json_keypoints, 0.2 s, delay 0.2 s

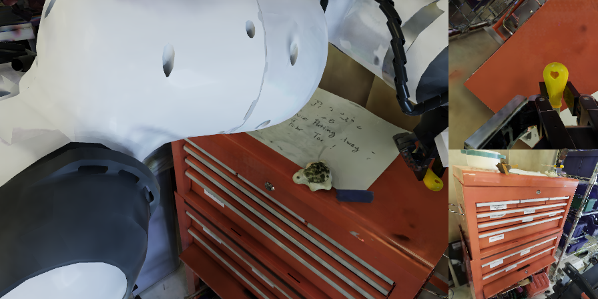R 769 -149 61, 16 -2 -99, -80 58 -14, 22. Camera 241 -267 532, 47 54 -70, 75 -66 0
{"arm": {"points": [749.1, -147.1, 179.7, 785.5, -161.1, 64.2, 751.8, -136.9, 58.3]}}

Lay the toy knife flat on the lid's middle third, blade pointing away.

{"arm": {"points": [741.1, -77.6, 178.3, 763.5, -93.3, 61.1, 750.9, -77.9, 58.3]}}
